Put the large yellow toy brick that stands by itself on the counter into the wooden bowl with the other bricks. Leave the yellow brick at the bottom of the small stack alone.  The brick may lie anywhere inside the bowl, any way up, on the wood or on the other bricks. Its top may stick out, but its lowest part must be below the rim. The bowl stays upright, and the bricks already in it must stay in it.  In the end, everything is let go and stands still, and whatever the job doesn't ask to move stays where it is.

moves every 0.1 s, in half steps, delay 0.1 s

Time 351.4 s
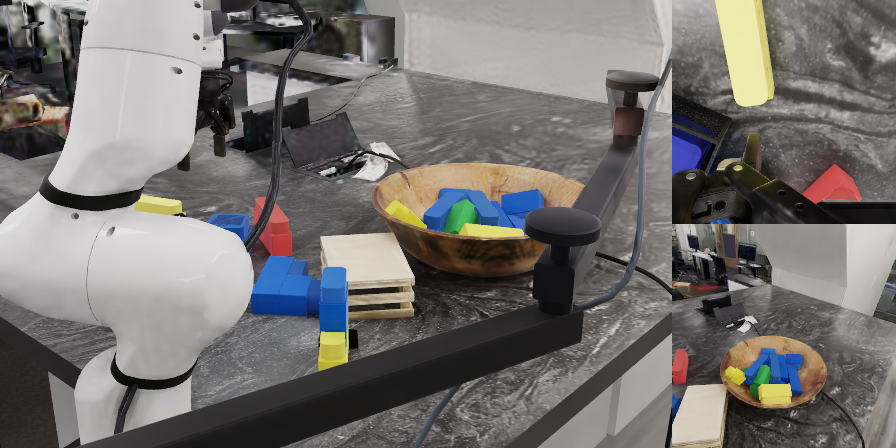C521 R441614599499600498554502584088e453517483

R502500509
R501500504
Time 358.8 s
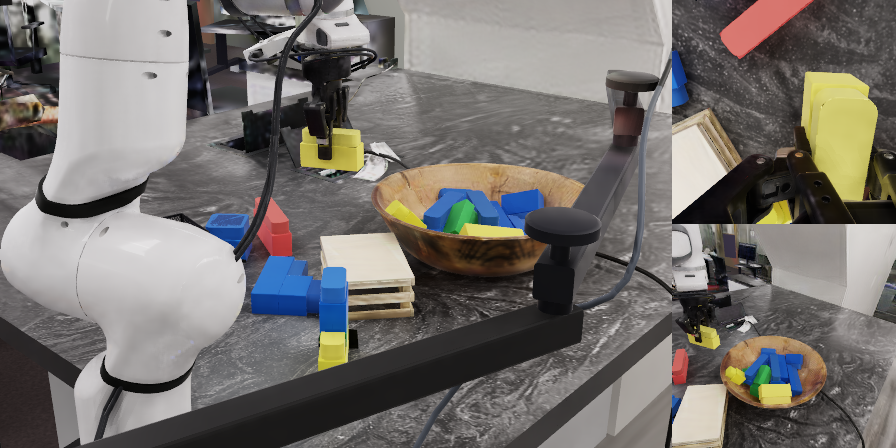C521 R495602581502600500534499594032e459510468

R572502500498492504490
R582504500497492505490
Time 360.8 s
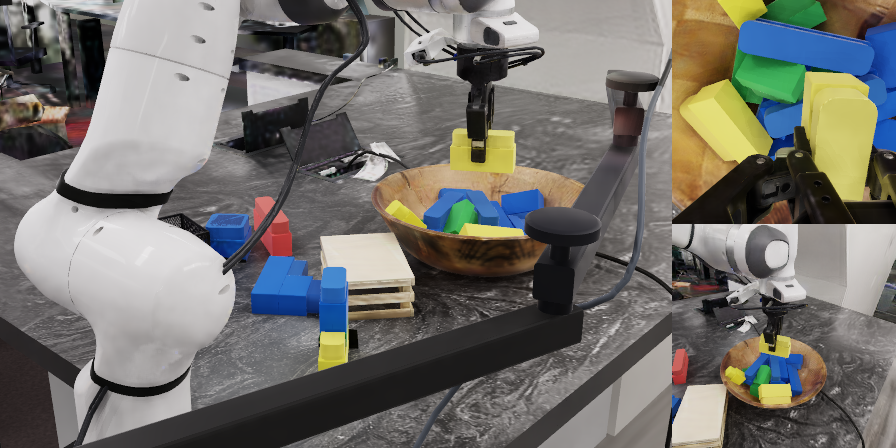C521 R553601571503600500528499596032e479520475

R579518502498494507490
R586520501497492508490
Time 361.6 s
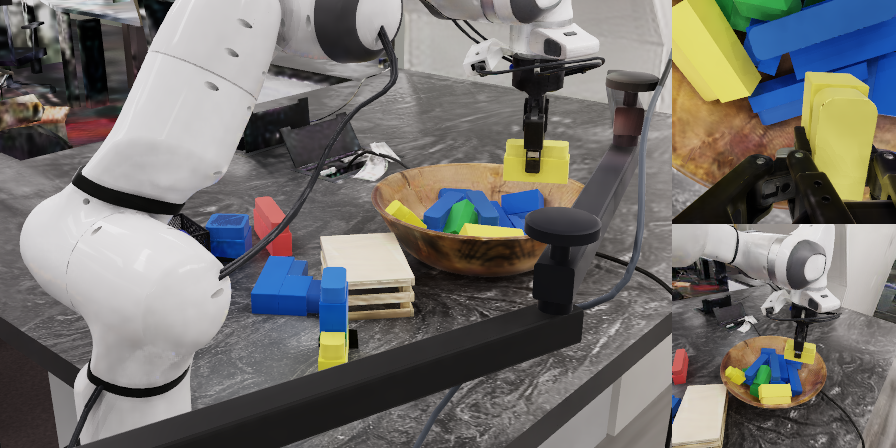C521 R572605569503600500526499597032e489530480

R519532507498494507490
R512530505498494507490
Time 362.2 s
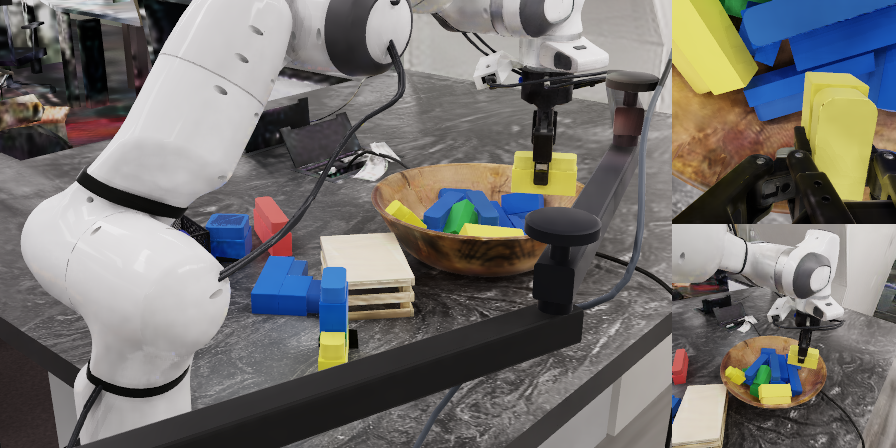C521 R575610569502600500525500597032e492533481

R507526508
R507520508
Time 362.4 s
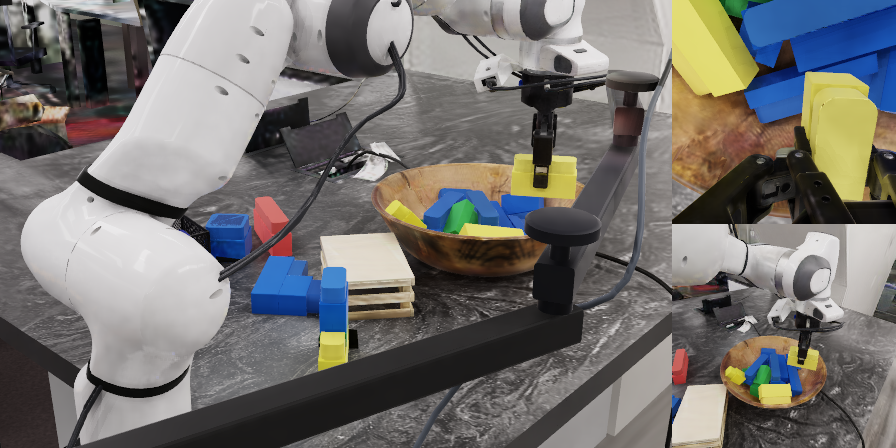C521 R575611568502600499525500597032e492534482

R507516508
R507514508
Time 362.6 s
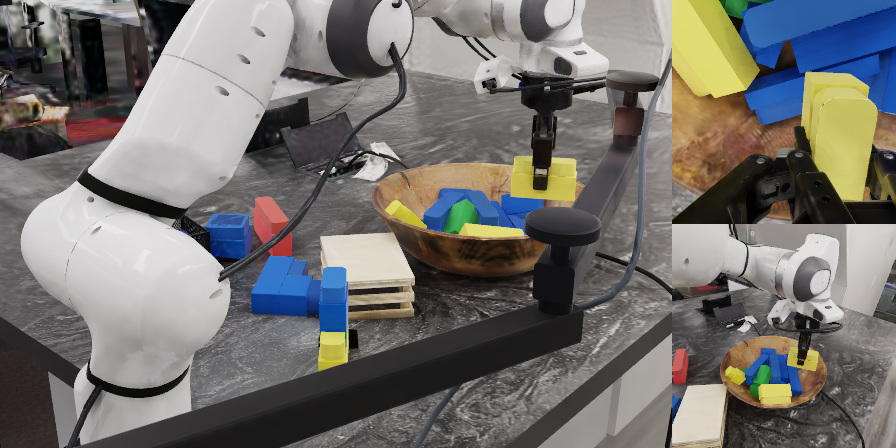C521 R575611568501600499525501597032e492534482

R507514508
R507514508
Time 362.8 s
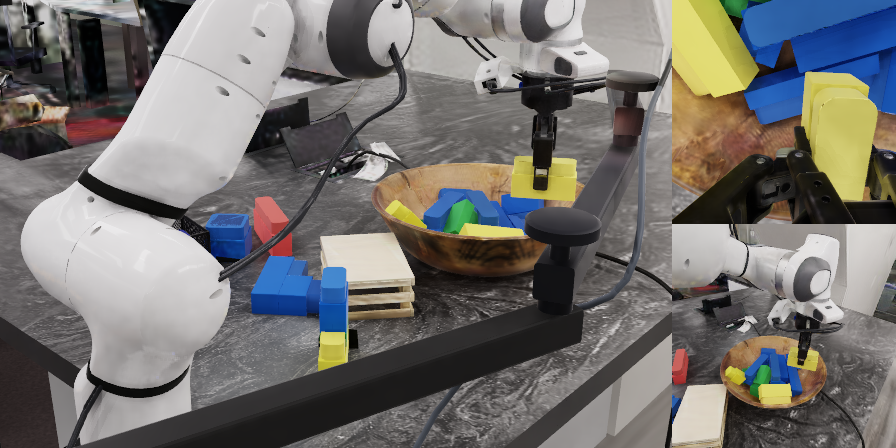C521 R575611568501600499524501597032e492534482

R505512506
R501506504
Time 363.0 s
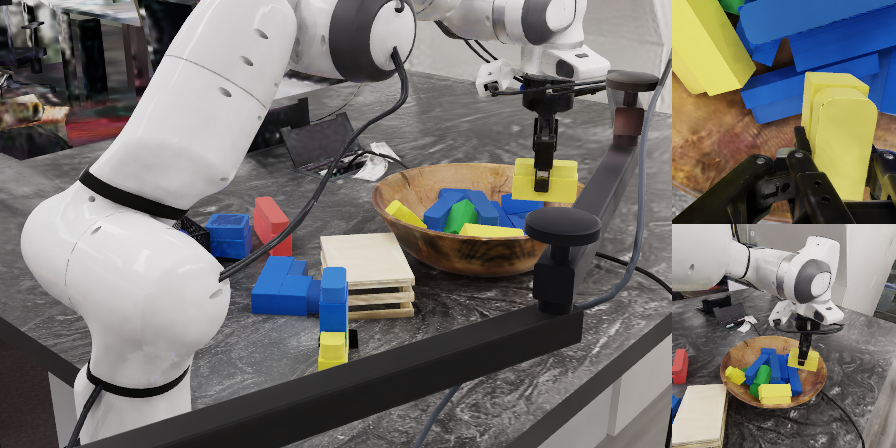C521 R576613569501600499524501597032e493535482

hold
R497496497
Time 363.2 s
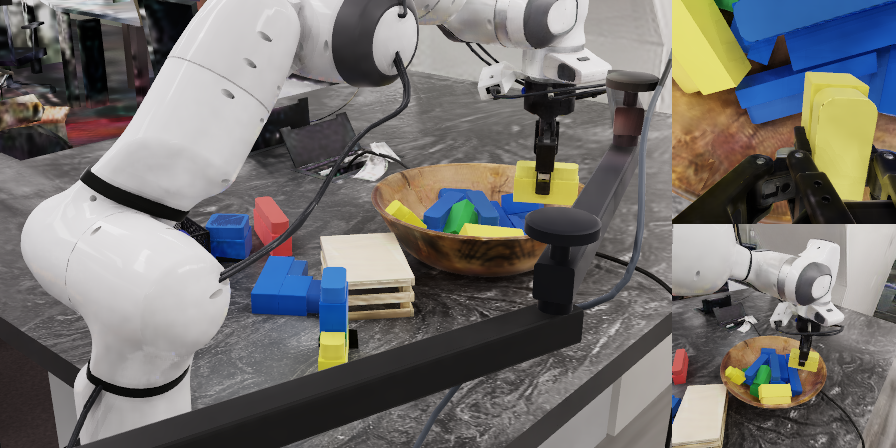C521 R576614570501600499523500597032e493536483

R496494495
R496496495
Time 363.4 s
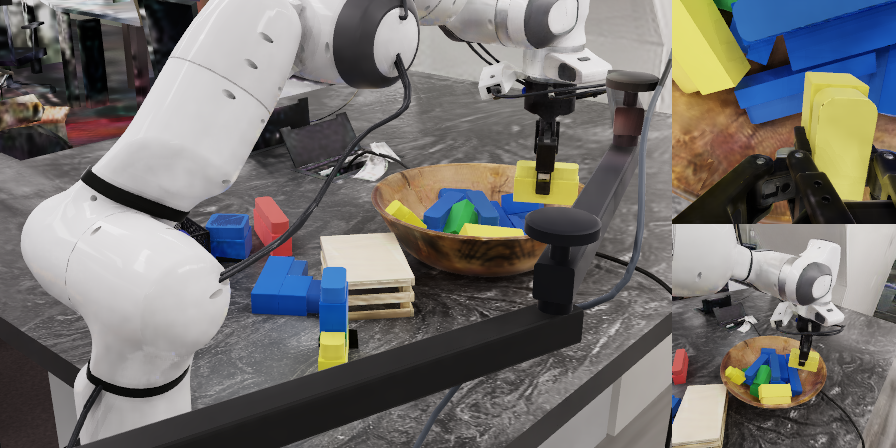C521 R576613570501600499523501597032e494537483

R496498495
R496500495
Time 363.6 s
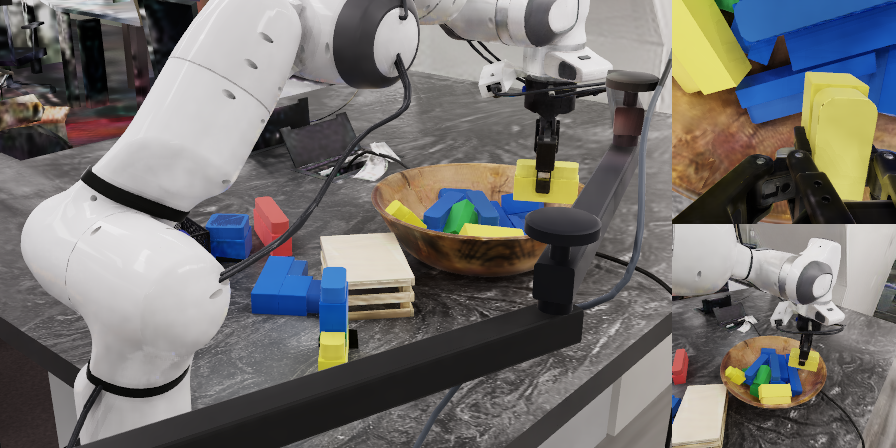C521 R576613570501600499523501597032e494537483

R497500497
R497500497
R497500497
R497500497
R497500497
R497500497
R496500498
R496500498
R496500498
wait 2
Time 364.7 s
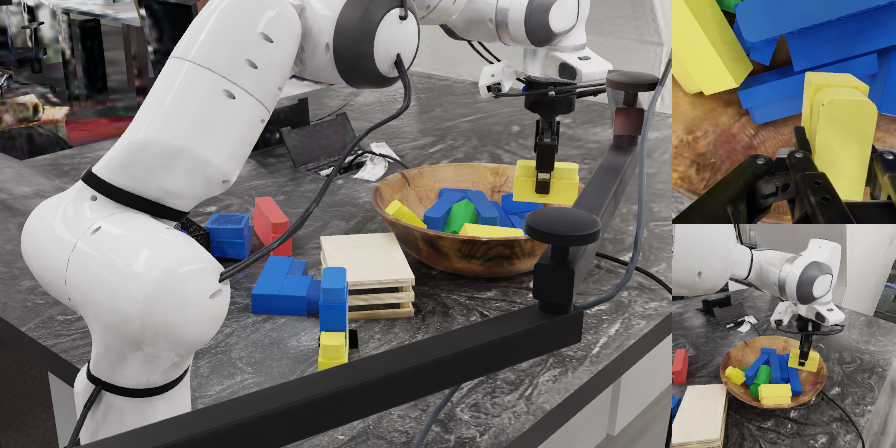C521 R576613569500600499523501597032e494537483

hold
hold
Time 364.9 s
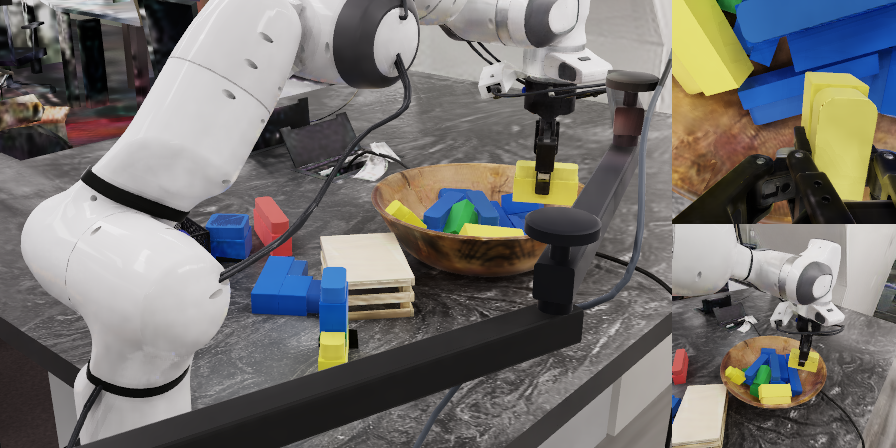C521 R576613569500600499523501597032e494537483

hold
hold
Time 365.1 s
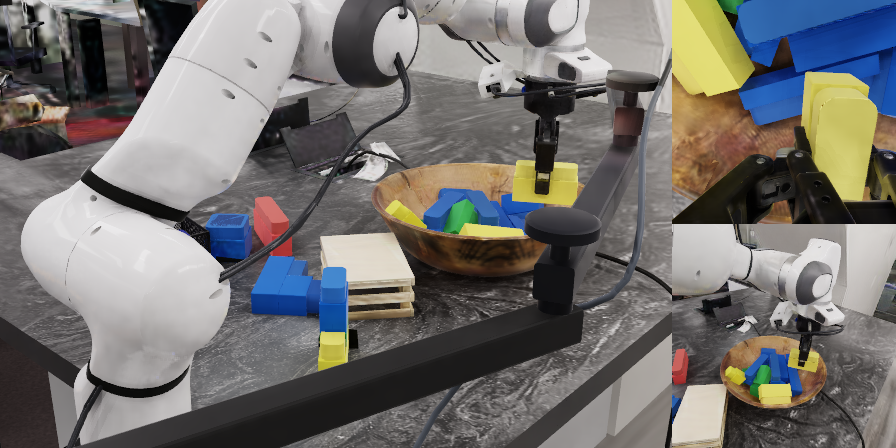C521 R576613569500600499523501597032e493536483

hold
hold
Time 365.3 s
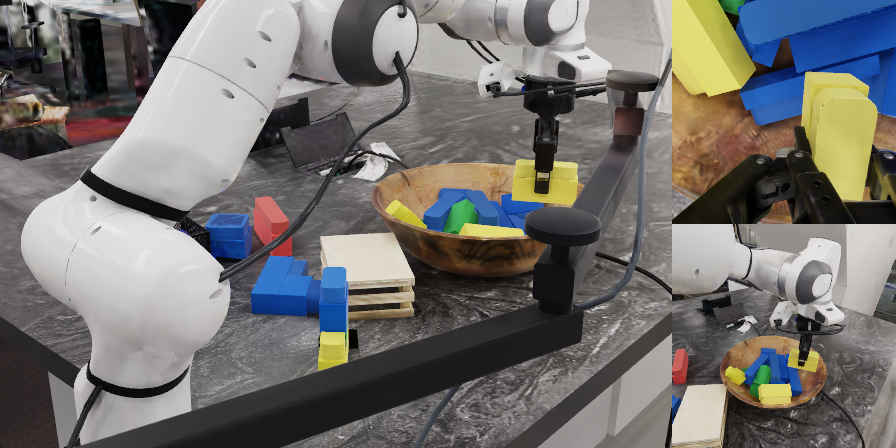C521 R576613569500600499523501597032e493536483

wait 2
R500506503
R498512504
R498514504
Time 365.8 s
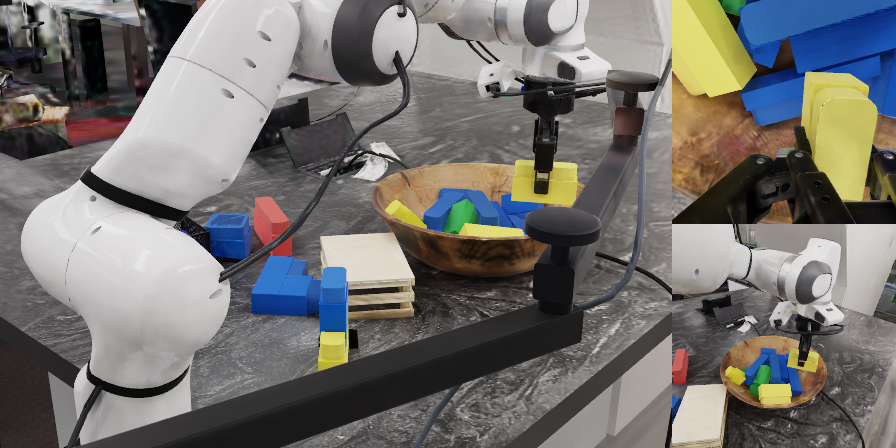C521 R576613569500600499523501597032e493536483

R498518504
R498518504
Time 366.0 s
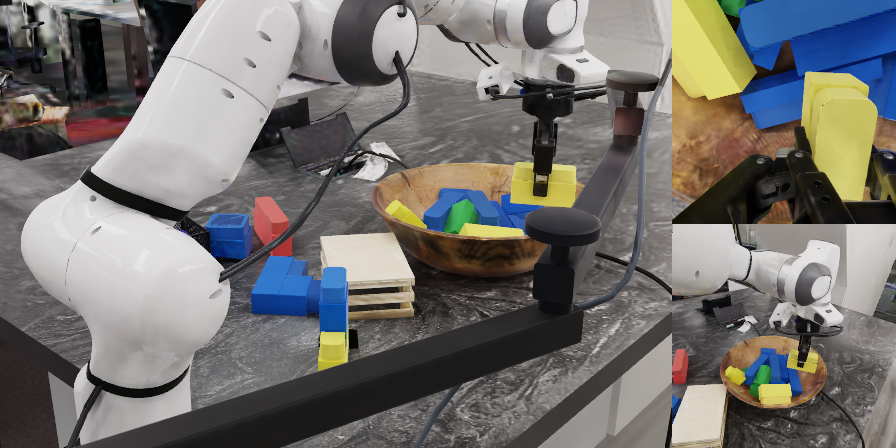C521 R575614569500600498523502597032e493536483

R498516504
R500518506
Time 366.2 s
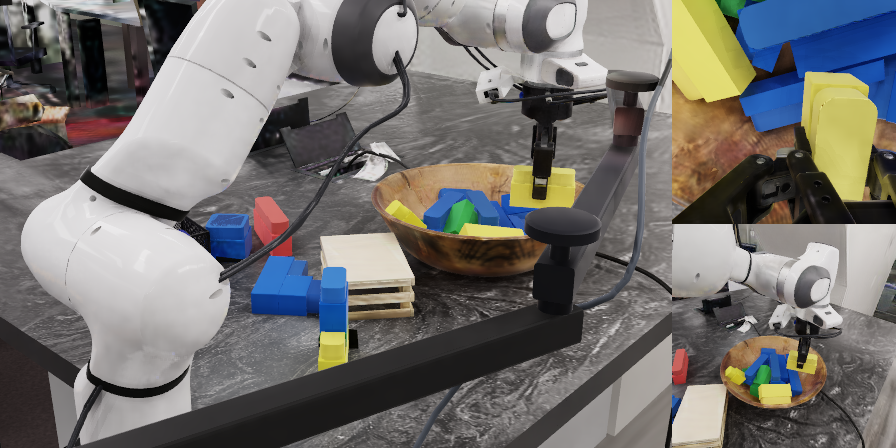C521 R575616569500600499523502597032e493536483

R500518506
R500516506
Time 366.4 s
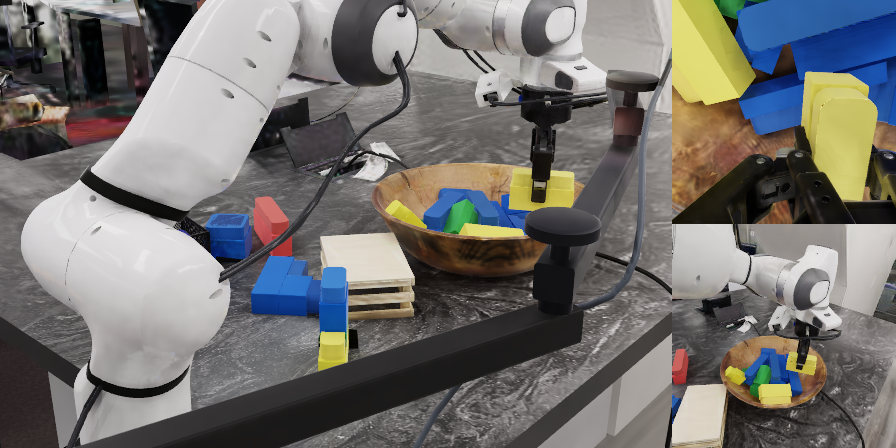C521 R575617569500600499523502597032e493536483

R501518507
R501520507
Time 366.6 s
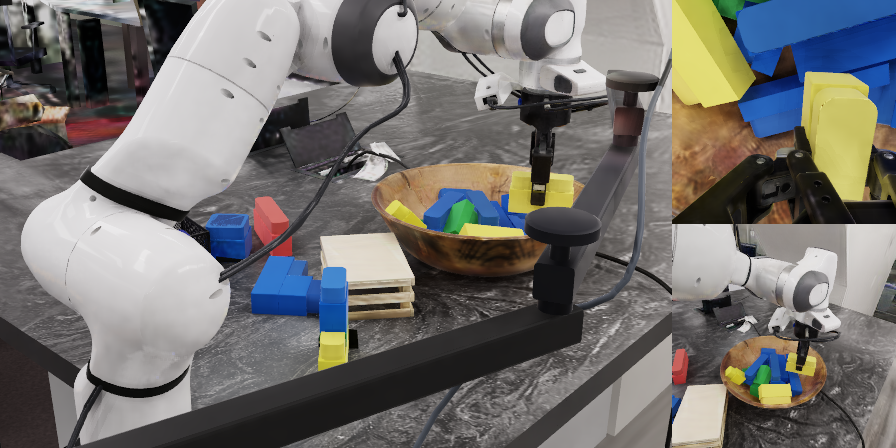C521 R575618569500600499523502597032e493536483

R502518509
R502520509
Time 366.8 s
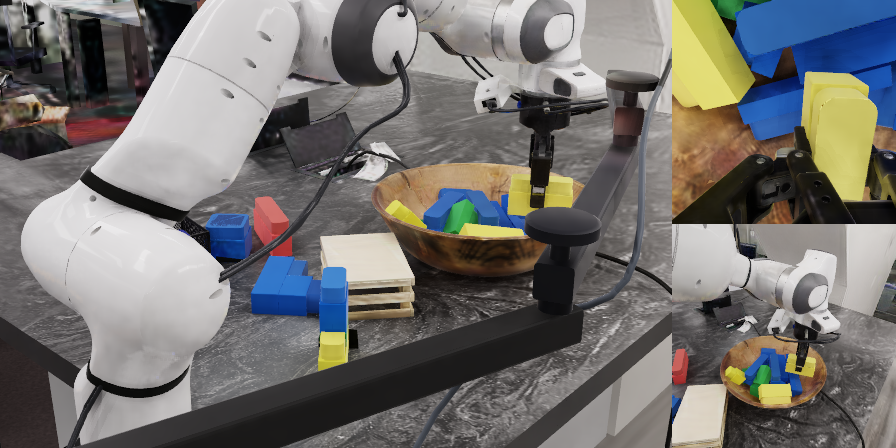C521 R574619569500600499523502597032e493536483

R505522509
R506520510
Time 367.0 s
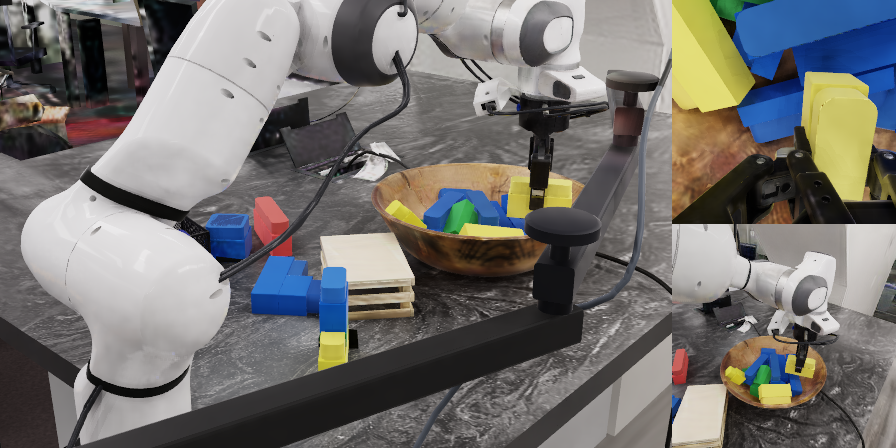C521 R574620569500600499523502597032e493536483

R506522510
R508524512
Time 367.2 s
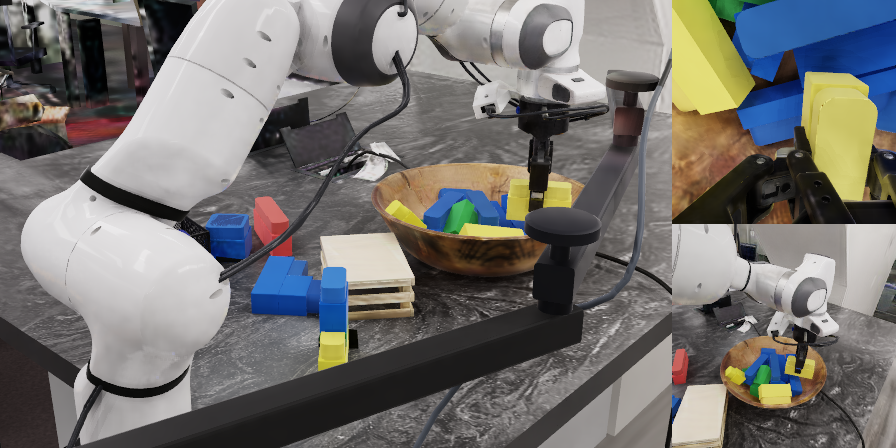C521 R574621569500600499523502597032e493536483

R509526513
R509528513
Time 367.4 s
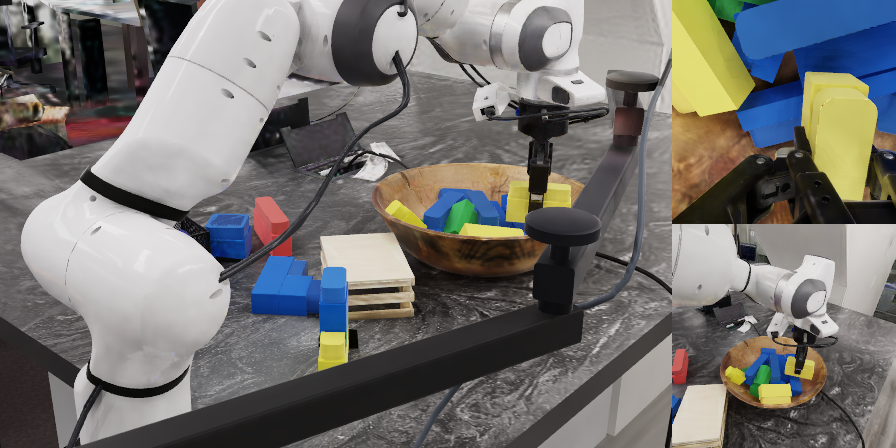C521 R574622569500600499522502597032e493536483

R510530515
R512528514
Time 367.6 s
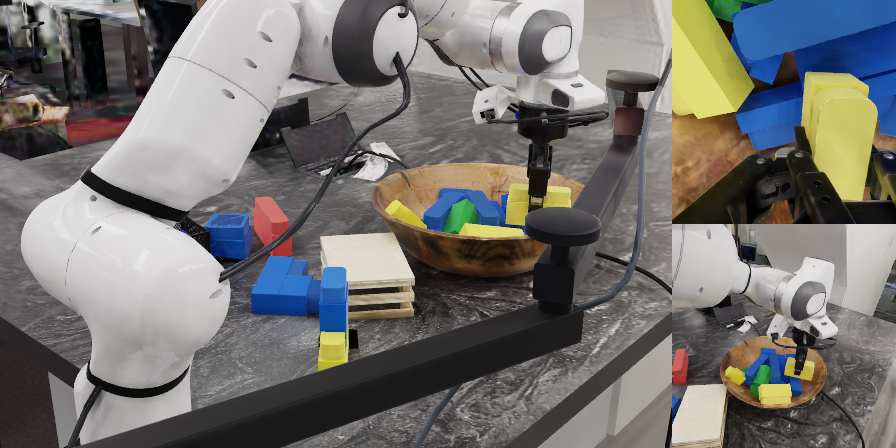C521 R574623569499600499522502597032e493536483

R512528514
R512528514
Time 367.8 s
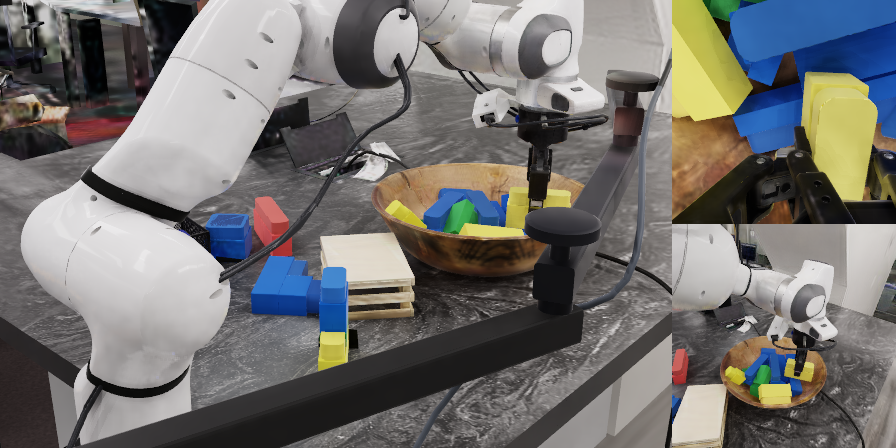C521 R574625569499600499522502597032e494537483

R512526514
R500500500500500500490
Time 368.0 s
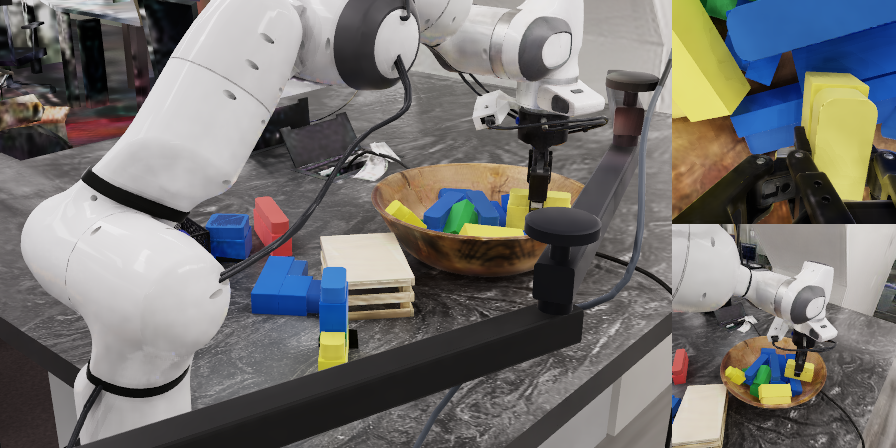C521 R574625569500600499522501597032e494537483

hold
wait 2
R500500500500500500522
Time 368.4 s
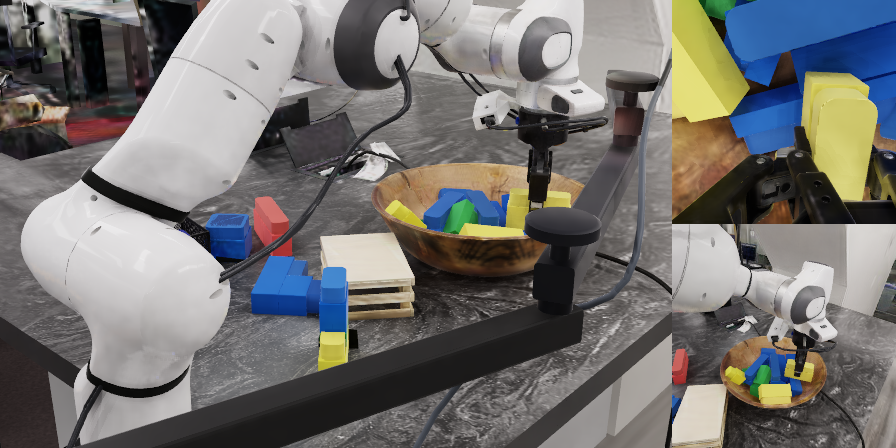C521 R574625569500600499523501597032e494537483

R500500500500500500522
R502500499500500500522
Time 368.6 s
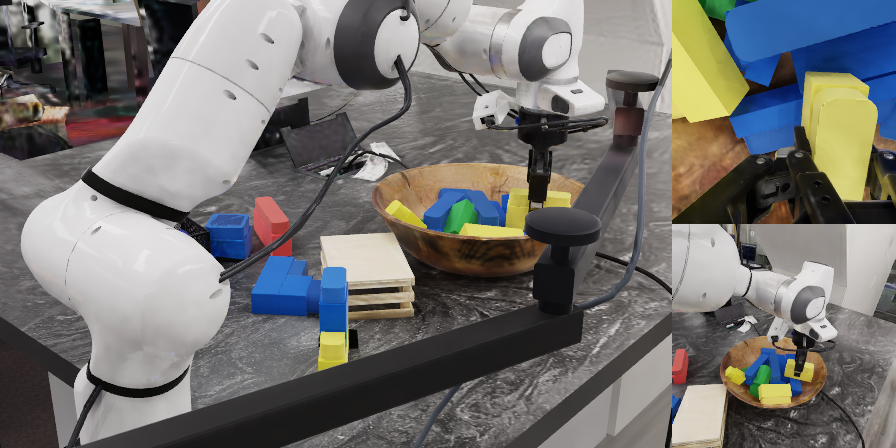C521 R574625569499600499523501597036e494537483

R502500499500500500514
hold
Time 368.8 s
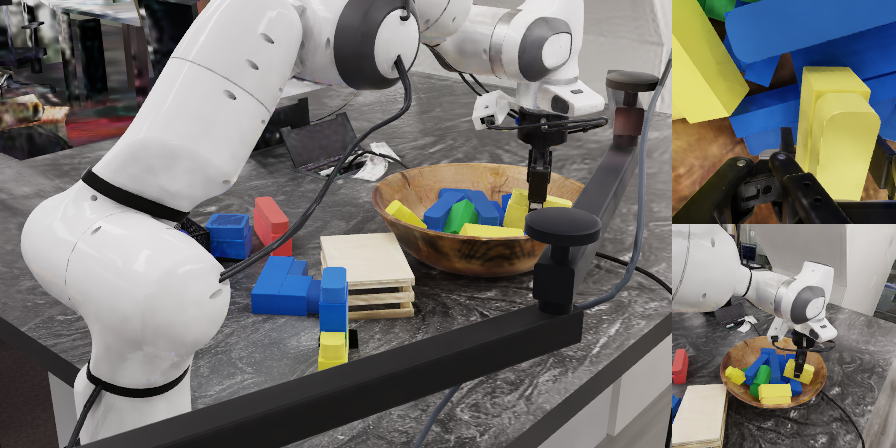C521 R574625569499600499523501597052e494537483

hold
hold
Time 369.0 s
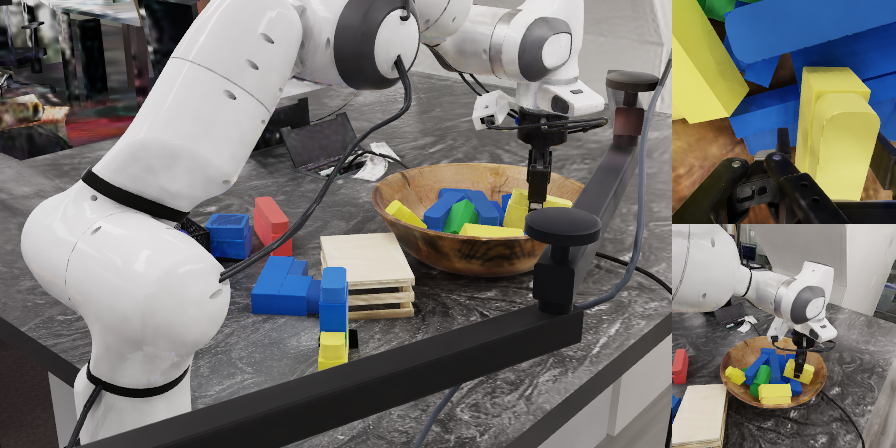C521 R574625569499600499523501597054e494537483

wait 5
R498472501
R498442501
R498398501
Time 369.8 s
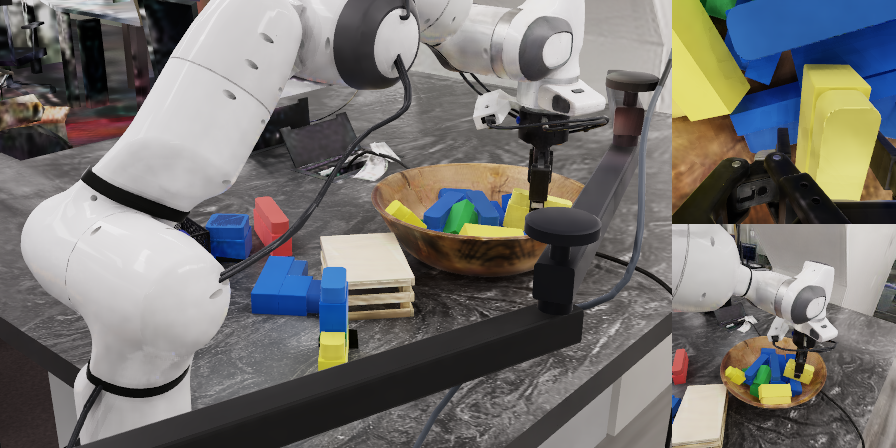C521 R574624569500600499523501597054e494537483

R500362500
R501354502498500501535
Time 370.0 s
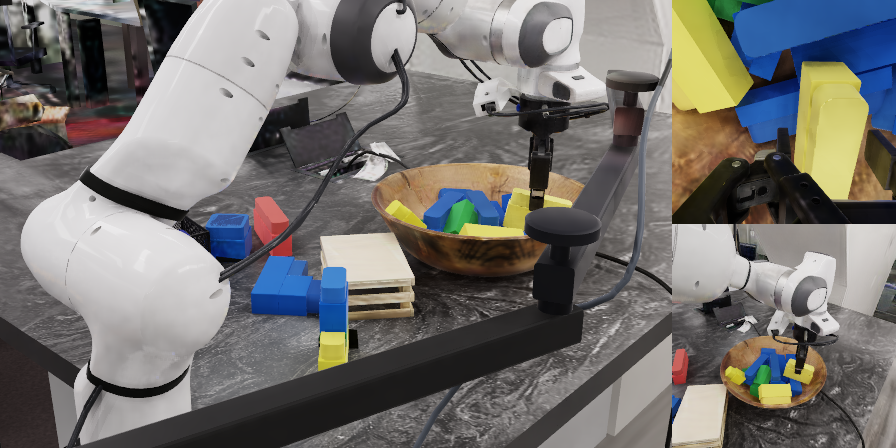C521 R574617569500600500523501597054e493535482

R503364503498500501535
R504414505498500501531
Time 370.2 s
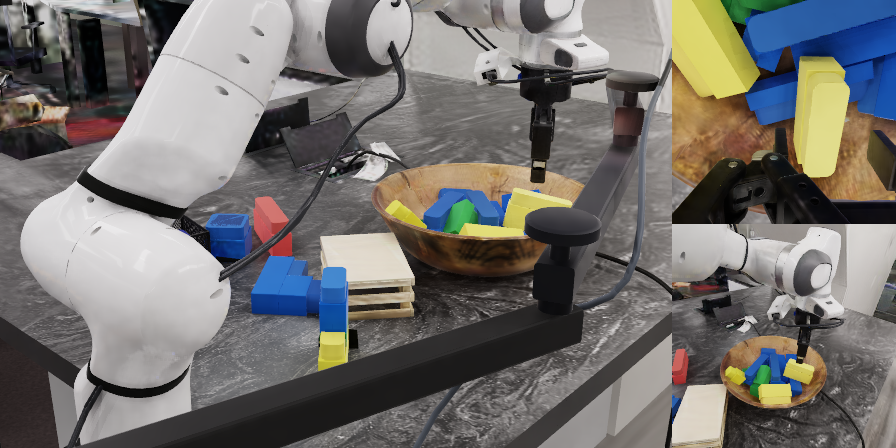C521 R574605569500600500523500597062e492533482

R505460506497500500522
R508494506497500500512
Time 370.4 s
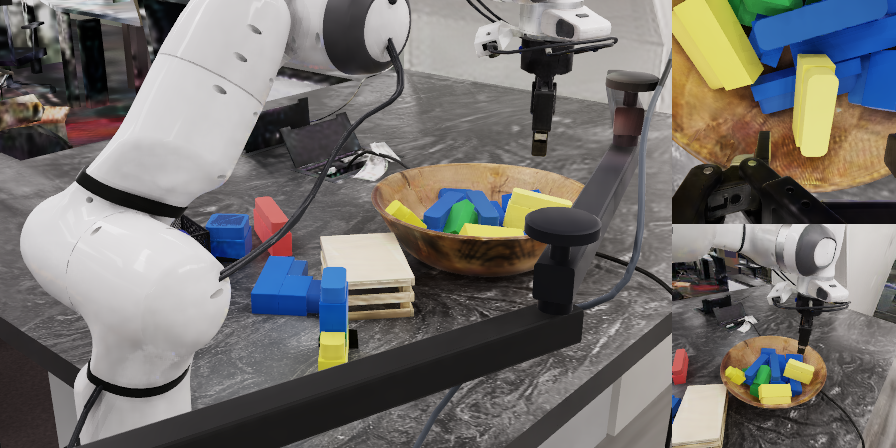C521 R573597569500600500522500597081e491533481

R508508506
R510510505
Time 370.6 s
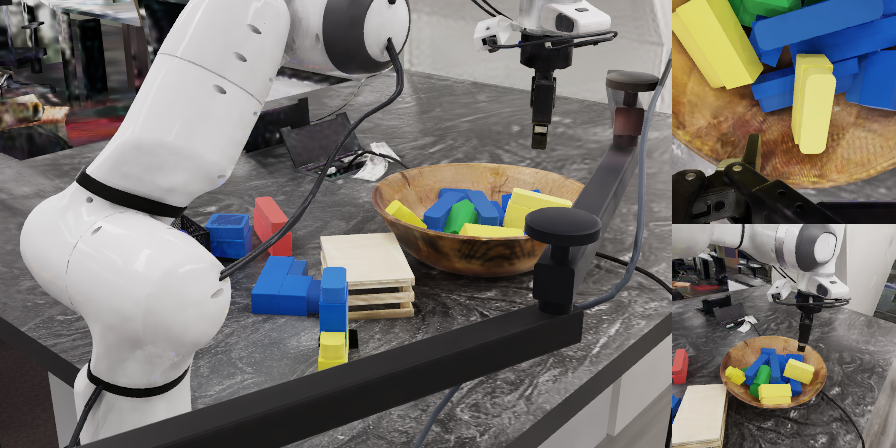C521 R573596569500600500522500598089e491533482

R510510505
R511506506
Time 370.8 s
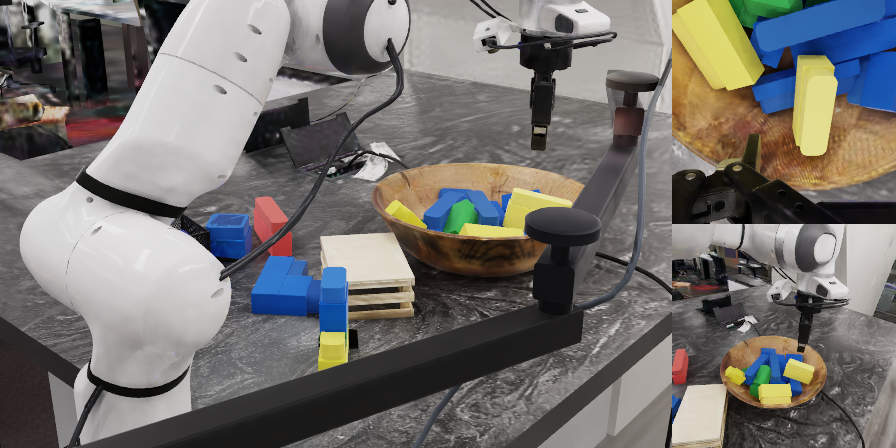C521 R573597569500600499522501598089e491533482

R511500506
R510496505
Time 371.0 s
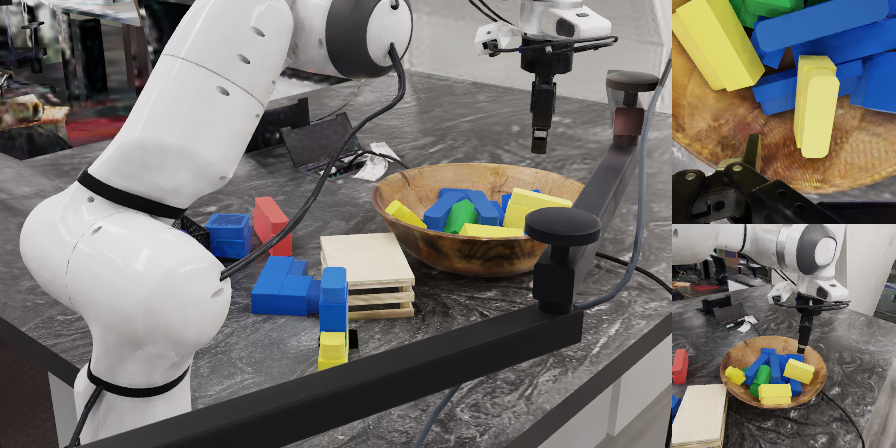C521 R573598569499600499522502597089e492534483

R505492503
R503492500
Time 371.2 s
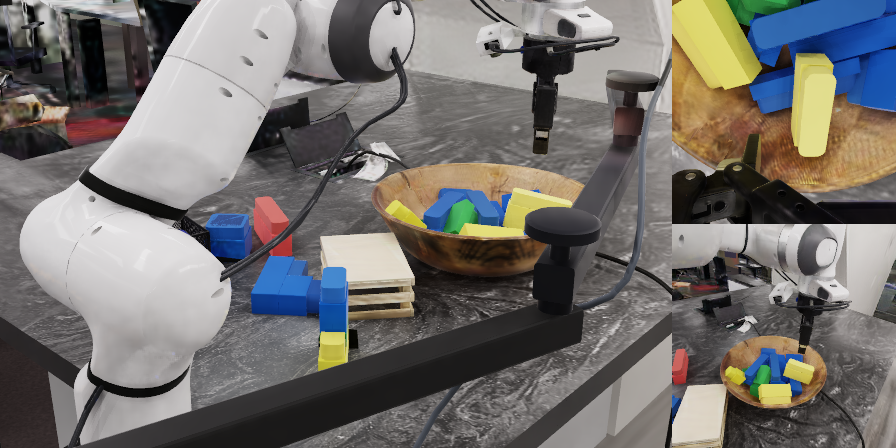C521 R574598570499600499522501597089e492535483

R502496499
hold
